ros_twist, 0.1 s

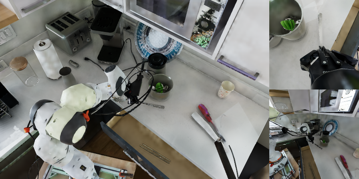R 476 -220 74, 3 -44 -90, -100 -3 -2, 11. Camera -168 -367 1176, 55 14 -82, 24 -97 0

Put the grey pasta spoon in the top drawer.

twist: {linear: {x: 0.003, y: 0.000, z: -0.008}, angular: {x: 0.02, y: 0.02, z: 0.00}}
gripper: {position: 0.000}
